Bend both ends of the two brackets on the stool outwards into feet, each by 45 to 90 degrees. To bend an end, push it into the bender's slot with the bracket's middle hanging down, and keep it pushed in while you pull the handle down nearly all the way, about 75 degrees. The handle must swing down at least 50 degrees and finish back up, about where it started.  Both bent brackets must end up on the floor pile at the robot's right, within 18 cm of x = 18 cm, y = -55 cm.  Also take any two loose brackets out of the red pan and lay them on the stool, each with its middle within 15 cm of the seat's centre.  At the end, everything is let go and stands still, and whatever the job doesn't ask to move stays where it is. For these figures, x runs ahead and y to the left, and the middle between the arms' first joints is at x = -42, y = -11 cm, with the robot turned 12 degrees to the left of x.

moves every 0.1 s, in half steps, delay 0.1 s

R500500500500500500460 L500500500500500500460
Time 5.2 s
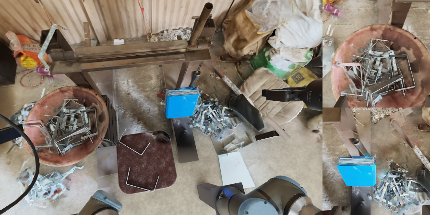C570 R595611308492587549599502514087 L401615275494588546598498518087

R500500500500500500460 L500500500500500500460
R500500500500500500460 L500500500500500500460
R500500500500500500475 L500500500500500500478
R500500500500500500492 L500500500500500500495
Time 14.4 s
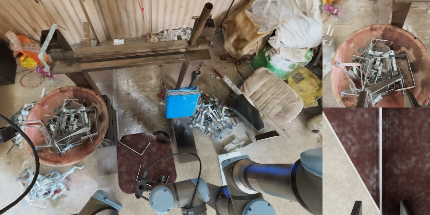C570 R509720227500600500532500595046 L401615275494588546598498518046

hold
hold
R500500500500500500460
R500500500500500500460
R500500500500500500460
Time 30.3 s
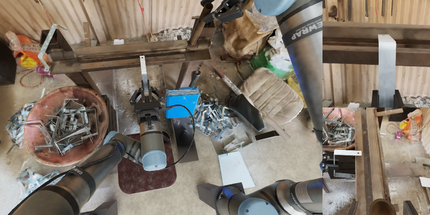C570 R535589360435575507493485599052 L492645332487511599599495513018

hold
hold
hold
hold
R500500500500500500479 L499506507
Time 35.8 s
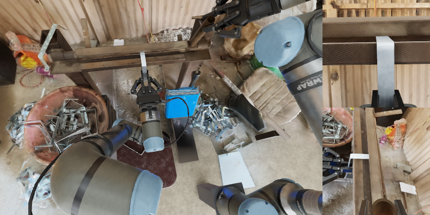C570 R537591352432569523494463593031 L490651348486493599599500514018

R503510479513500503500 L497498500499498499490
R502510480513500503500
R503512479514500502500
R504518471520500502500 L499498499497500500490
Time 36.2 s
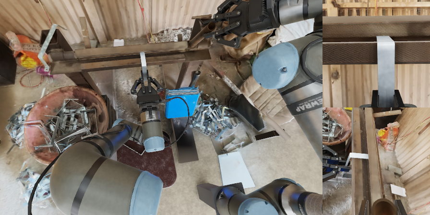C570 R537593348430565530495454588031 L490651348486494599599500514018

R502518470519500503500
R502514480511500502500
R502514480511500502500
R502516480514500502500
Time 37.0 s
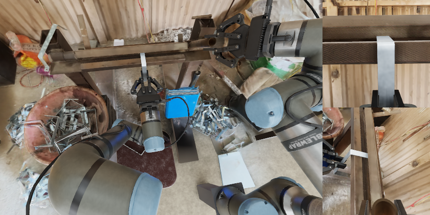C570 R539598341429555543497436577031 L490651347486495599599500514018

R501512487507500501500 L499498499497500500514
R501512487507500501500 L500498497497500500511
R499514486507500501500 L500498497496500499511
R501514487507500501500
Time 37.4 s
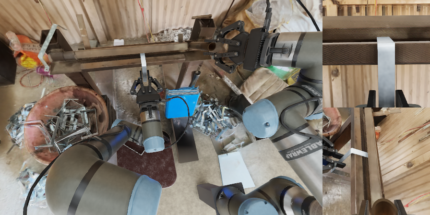C570 R539600339428552546498432573031 L490650347486496599599500514028

R499512489507498501500
R501512490507498501500 L500502497497500500500
R500512492506498502500
R501512490504500501500 L501500499496500499500
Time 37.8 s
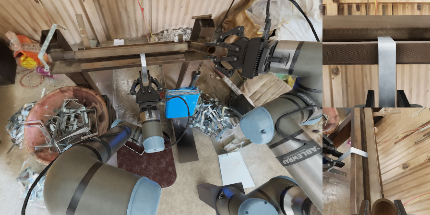C570 R539601337428549549498428569031 L490651347486498599599500514029

R500510492
R500510492503500500500 L501500499
R498508493
R500510492504498501500 L500502497497500500500
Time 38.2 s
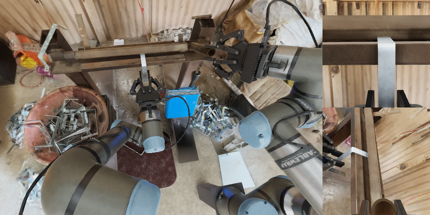C570 R539602336428547550499426567031 L490650347486499599599499514029

R498508493
R500508494
R500508494500500500500 L501498499494500500500
R500508494 L500498497490500499500
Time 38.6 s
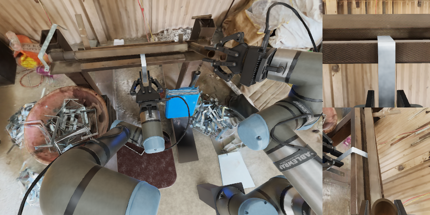C570 R539603336427546551499425566031 L490651347486500599599500514029

R500508494503500500500 L500498494487500499500
R500508494 L500498494489500498500
R500510494 L501498496489500498500
R500508494503500500500 L501498496489500498500
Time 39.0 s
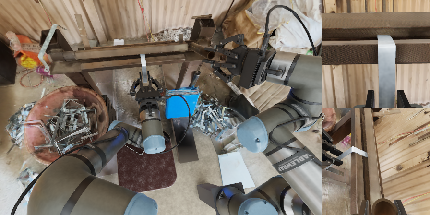C570 R539604335427545552499423564031 L490650346486507599599500514029

R500508494 L500498494487500499500
R500508494 L500500494490500499500
R498506496 L500500497493500499500
R498506496
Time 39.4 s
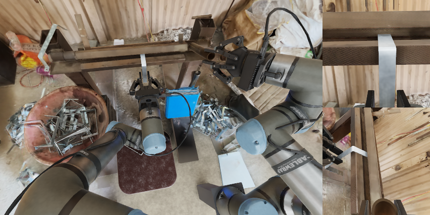C570 R539604335428544553499422563031 L490650345485514598599500515029

R498506496
R498506496
R500506497
R500504497
R500504497
R498504496
R498510493504498501500
R500516492507498501500
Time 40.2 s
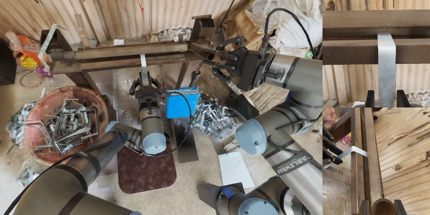C570 R539604335427544553499422563031 L490650345486515598599500515029

R498518490509498502500
R497518492506500500500
R497518492506500500500
R497520495506500500500
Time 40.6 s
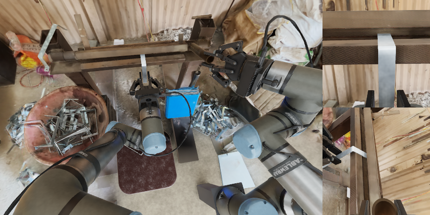C570 R539606333427539556500418558031 L490650345486515598599500515029

R497520495504498501500
R497520495504498501500
R501522493504500501500
R501524493506500500500
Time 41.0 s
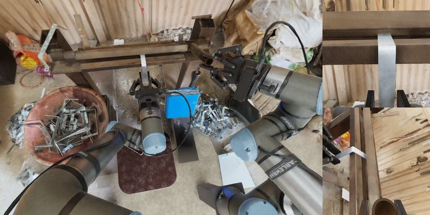C570 R539607333426536557501416554031 L490650345486515598599500515029

R501524493504500498500
R500522494504500498500
R501522493503500500500
R502522494506500500500
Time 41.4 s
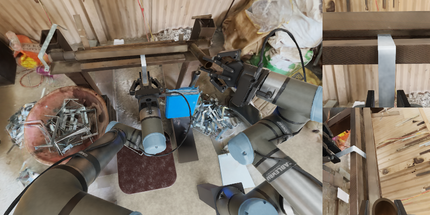C570 R539609331426533559501413550031 L490650345486515598599500515029

R502522494506500500500
R498522496506500500500
R498524496503500500500
R498524496503500500500
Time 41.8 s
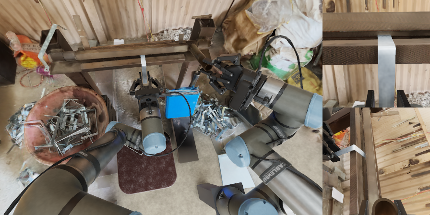C570 R539611331426529560502411545031 L490650345486515598599500515029

R501526496504500498500
R501526496506500500500
R501526496506500500500
R501524496
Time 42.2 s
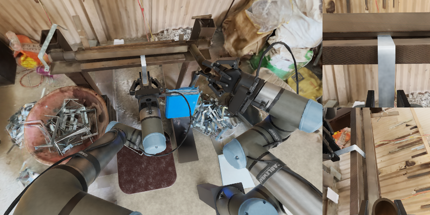C570 R539612330425525562503409541031 L490650345486515598599500515029

R501524496504500498500
R501524496
R501526496506500500500
R500524497504500498500
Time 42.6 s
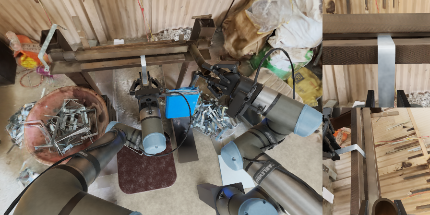C570 R540614329425522563504407537031 L490650345486515598599500515029

R500526497506500500500
R500524497504500498500
R503526497503500500500
R503526497504500498500
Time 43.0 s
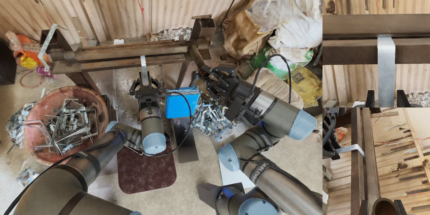C570 R540616328425518564504405532032 L490650345486515598599500515029

R503526497504500498500
R503526497504500498500
R501524499503500500500
R500524497504500501500
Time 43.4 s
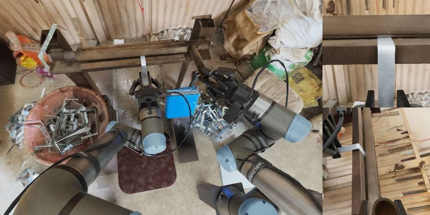C570 R540618327425515564505404528032 L490650345486515598599500515029

R500526497506500500500
R501526499
R501526499504500498500
R501526499504500498500
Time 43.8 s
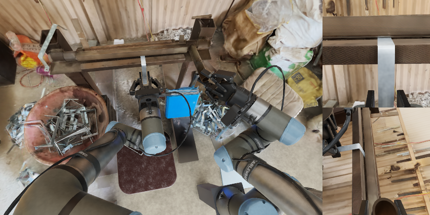C570 R540620327425511565506403523032 L490650345486515598599500515029

R503526497504500498500
R501526499504502498500
R501524499503502500500
R500524500506500500500
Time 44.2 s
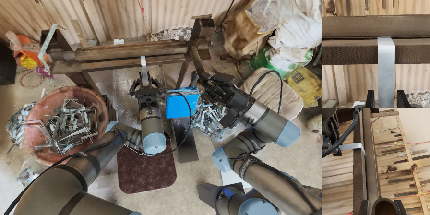C570 R540622326425508566506402519032 L490650345486515598599500515029

R500524500
R500526500504500498500
R501526499503502500500
R503526500506500500500
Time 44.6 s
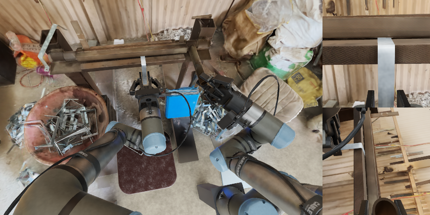C570 R540624326425504566507401514032 L490650345486515598599500515029

R503526500504500498500
R500526500504500498500
R500526500504502498500
R500526500504500498500
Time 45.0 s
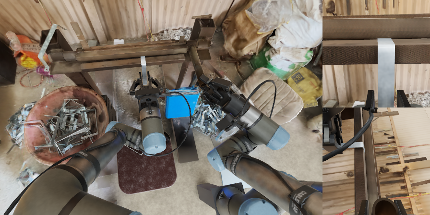C570 R540626326425500566508401509032 L490650345486515598599500515029

R501524501504500498500
R501524501503500500500
R501520501
R501518501
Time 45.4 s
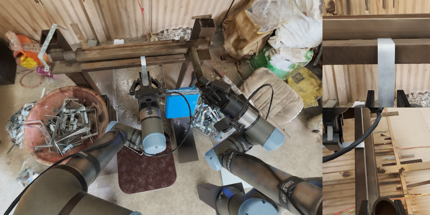C570 R540628326425497566509401505032 L490650345486515598599500515029

R501500501487500497500
R502486504478500494500
R502472504473500495500
R502464504477500496500
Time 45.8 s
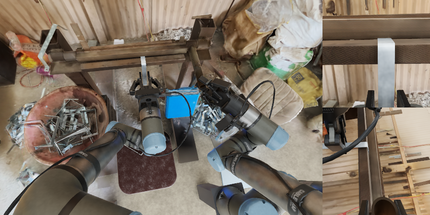C570 R540627326425504566507401513031 L490650345486515598599500515029

R500456506471500496500
R499448510467500495500
R500462506477500499500
R501484501493500499500
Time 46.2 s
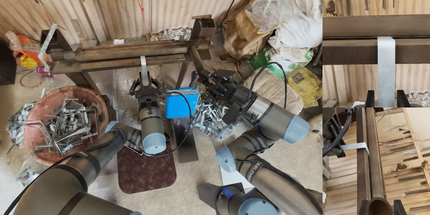C570 R540619327425518564504405531031 L490650345486515598599500515029

R501502501
hold
R500500500
hold
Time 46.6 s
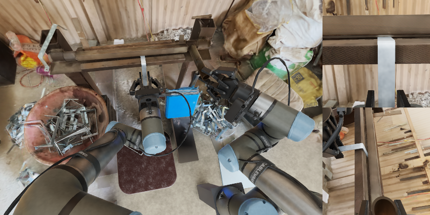C570 R540618327425519563504405532031 L490650345486515598599500515029

hold
hold
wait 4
R500496503496500499500 L500498497496498499500
R500490506490500499500 L501498496490498499500
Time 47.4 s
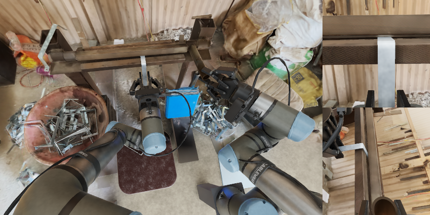C570 R540618327425519563503406533031 L490650345485516598599500515029

R500490506492500500500 L501498496490500499471
R502494504 L503500497496500499471
L501502499500500500473
L500502500500500500481
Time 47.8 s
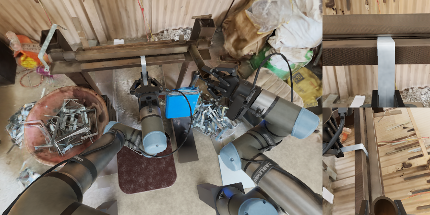C570 R540617328425522562503407536031 L490650344485520597599500515018

L500502500500500500482
L500502500500500500482
hold
hold
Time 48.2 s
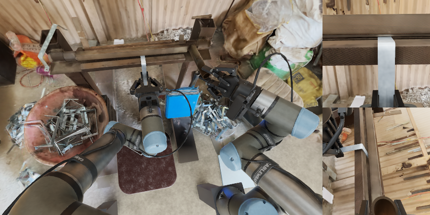C570 R540617328425522562503407536031 L490650344485520597599500515018

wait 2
R500490506491500498500 L501500499
R499480510484500497500 L500500497497500500490
R499470513480500496500
R499468510481500497500 L501500496496500499490
R500478506489500498500
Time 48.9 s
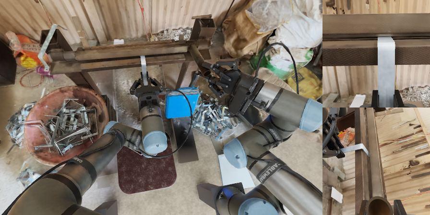C570 R540614330426529560501411545031 L490650344485521597599500515018

R500478508487500499500 L501500496496500499490
R499478513486500498500 L501500496494500500490
R498468517480502498500 L500498494493500499490
R500468516481502497500 L501498496493500499490
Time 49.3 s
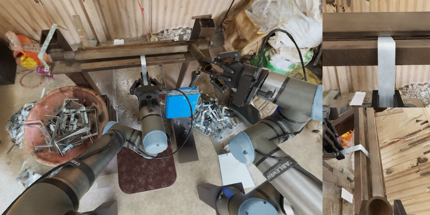C570 R540610332426536557500416554031 L490649344485523596599500515018

R499478510487500499500 L501500496
R501478511489500498500 L501498496494500500490
R498478514486500498500 L501496493490500499490
R498472520481500497500 L502492491489500498490
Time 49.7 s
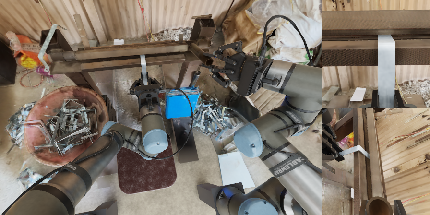C570 R539606334427543553499421562031 L490649343485527595599500516018

R498472520480500498500 L502492491489502498490
R499482513487500499500 L502496494493502499490
R498482514489500498500 L501494493490500499490
R498482517486500498500 L501492493489500498490
